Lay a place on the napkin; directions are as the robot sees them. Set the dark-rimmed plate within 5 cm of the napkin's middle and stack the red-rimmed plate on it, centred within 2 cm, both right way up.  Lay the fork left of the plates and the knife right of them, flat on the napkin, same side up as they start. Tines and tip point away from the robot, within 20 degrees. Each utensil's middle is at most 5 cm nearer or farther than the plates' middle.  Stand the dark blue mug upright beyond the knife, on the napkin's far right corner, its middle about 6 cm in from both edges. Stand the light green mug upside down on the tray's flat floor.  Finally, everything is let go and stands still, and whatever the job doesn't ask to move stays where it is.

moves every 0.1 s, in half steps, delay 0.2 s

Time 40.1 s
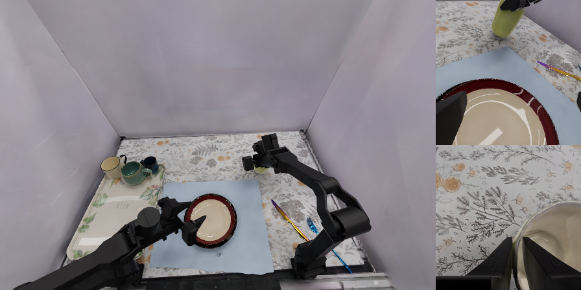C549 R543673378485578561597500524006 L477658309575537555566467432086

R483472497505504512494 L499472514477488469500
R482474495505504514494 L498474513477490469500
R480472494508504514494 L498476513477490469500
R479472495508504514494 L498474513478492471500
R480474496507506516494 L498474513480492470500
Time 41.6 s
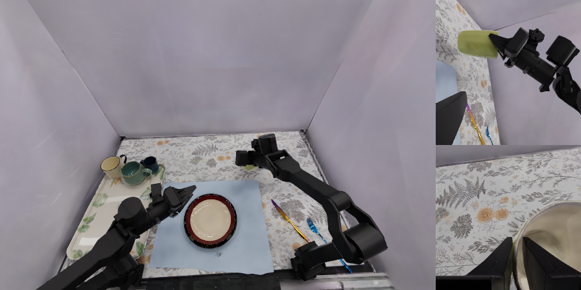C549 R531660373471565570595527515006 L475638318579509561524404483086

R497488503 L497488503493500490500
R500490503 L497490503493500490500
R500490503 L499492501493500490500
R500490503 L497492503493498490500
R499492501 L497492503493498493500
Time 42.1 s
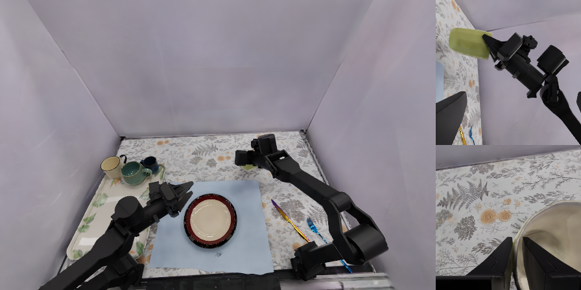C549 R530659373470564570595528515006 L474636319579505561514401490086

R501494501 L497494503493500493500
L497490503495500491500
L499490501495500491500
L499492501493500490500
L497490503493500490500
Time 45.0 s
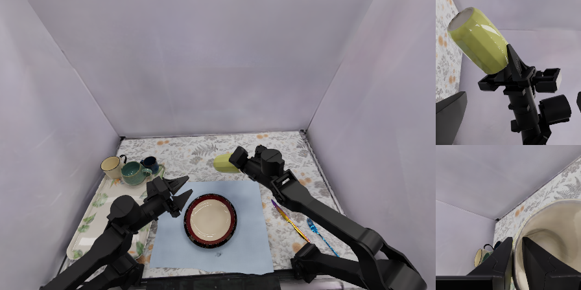C549 R510635354439528574552585510005 L473632320579500562499400501086

R481460438487486545495
R486464447487488539495
R489474456489488532495
R493480466492490524495
R498486480495494513495
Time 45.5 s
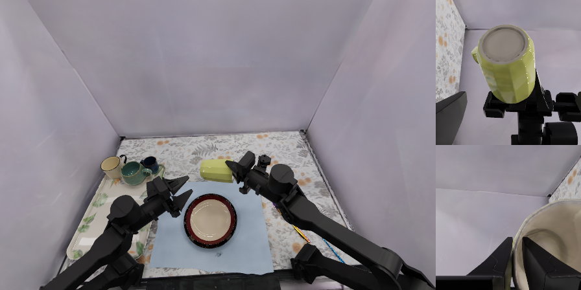C549 R503623338424505565509600503005 L473632320579500562499400501086

R499496493
hold
hold
hold
hold
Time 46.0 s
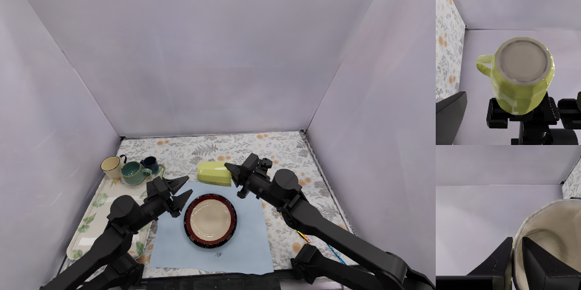C549 R502621334422501562501600500005 L473632320579500562499400501086

hold
L505498506
L511498515501500499500
L515494519
L516494520500502497500
L511496515
L511498512
L512498513
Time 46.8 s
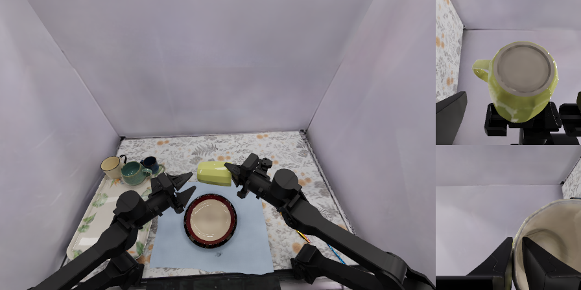C549 R502621334422501562501600500005 L476632324579499561498400501086

L512498513
L512498510
L512496510
L512498510
L508498509
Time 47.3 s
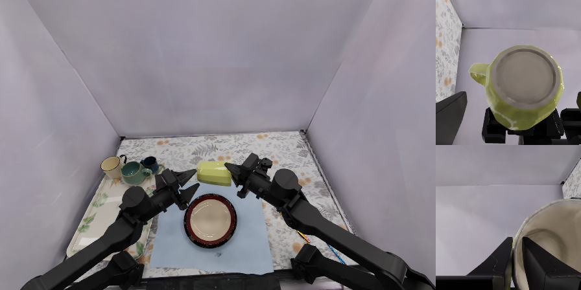C549 R502621334422501562501600500005 L479632326579500561498400502086

L510498507
L510498507
L508500509
L508498506
L508500506
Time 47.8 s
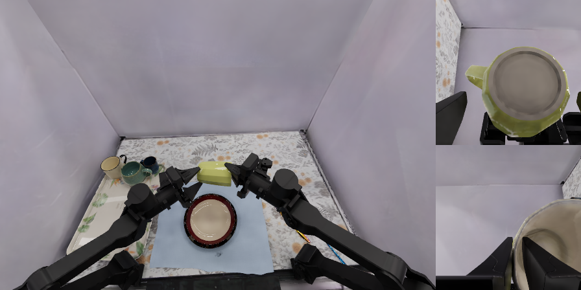C549 R502621334422501562501600500005 L482631328580500561498400502086

L507498504
L505498506
L505498506
L507498504
L507496507501500499500
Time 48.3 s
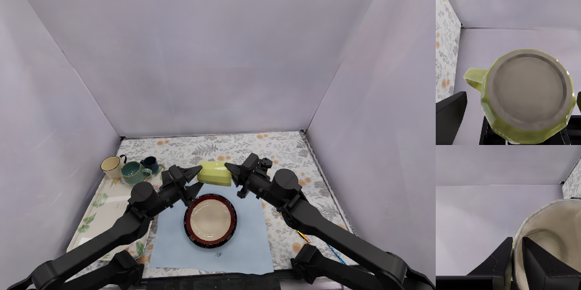C549 R502621334422501562501600500005 L483632329580500561498400502086

L507498507
L505500506
L507500504
L507498504
L507498504
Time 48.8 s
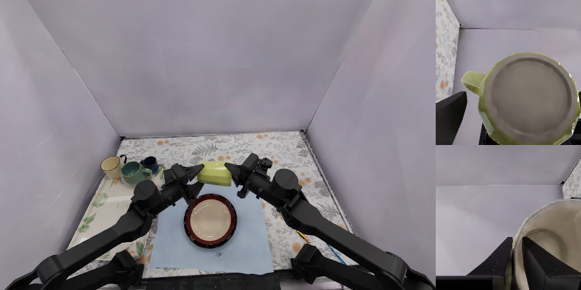C549 R502621334422501562501600500005 L485632331579499561498400501086

L503498503500500500460
L500496500501500499460
L499500501500500500460
L499500501500500500460
L500496500500500500460
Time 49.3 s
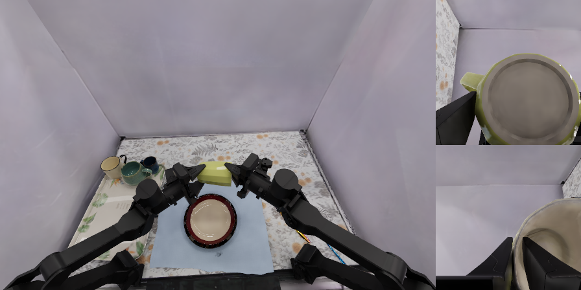C549 R502621334422500562501600500005 L486632332579499561498400501069

L500498500500500500460
hold
hold
hold
hold
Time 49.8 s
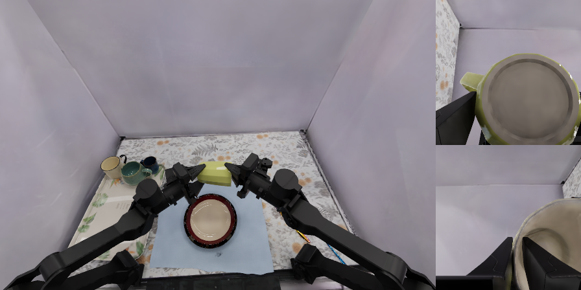C549 R502621334422500562500600500005 L486632332580499561498400501069

hold
hold
hold
R500500500500500500527
R500502500500500500527
R500500500500500500523
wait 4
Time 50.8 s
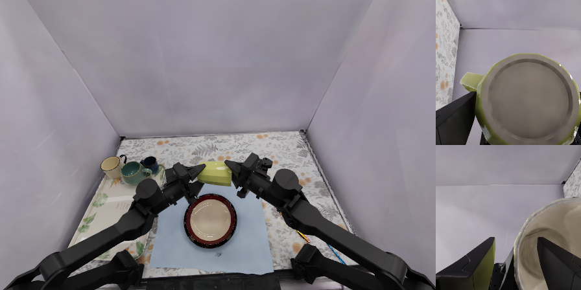C549 R502620334422500562500600500032 L486632332579499561498400501069

hold
R508502500
R514500498
R519502496
R517502498
R517500498
R510500499
